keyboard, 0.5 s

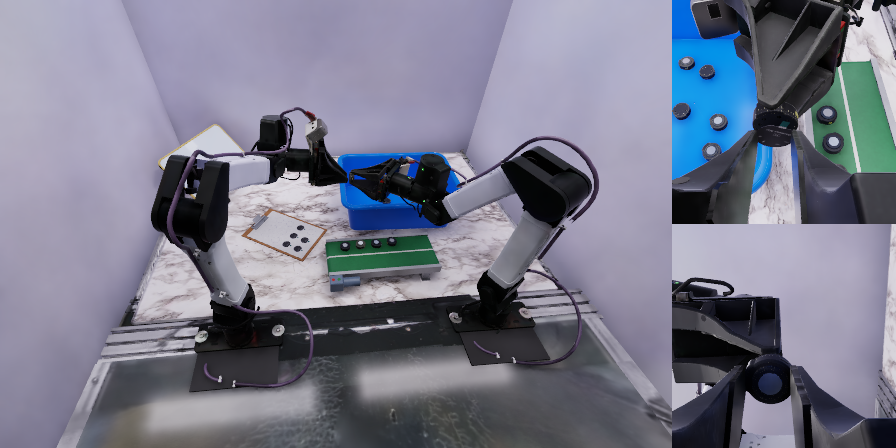R 58 477 693, -86 -6 50, -8 100 -3, 28. L 18 464 686, 99 10 7, 7 0 -100, 22. Camera 710, 0 68 73, 100 0 0

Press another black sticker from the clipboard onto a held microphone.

R> d1 f1 x14 L> d8 f1 w1 x10
